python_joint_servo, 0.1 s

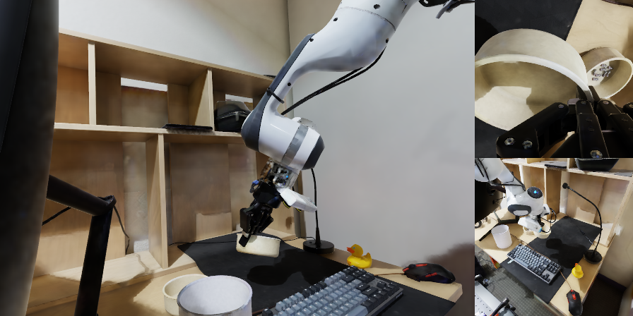R joints -4 20 12 -125 52 159 -56, 620 110 145, 32 38 -87, -30 91 29, 6. Camera 111 450 331, 84 -54 5, -54 -84 -5
arm.servo_j([-0.072, 0.344, 0.216, -2.189, 0.909, 2.781, -0.976])
arm.gripper.move(0.006)

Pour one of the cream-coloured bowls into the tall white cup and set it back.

arm.servo_j([0.014, 0.454, 0.193, -2.186, 0.838, 3.056, -1.026])
arm.gripper.move(0.000)
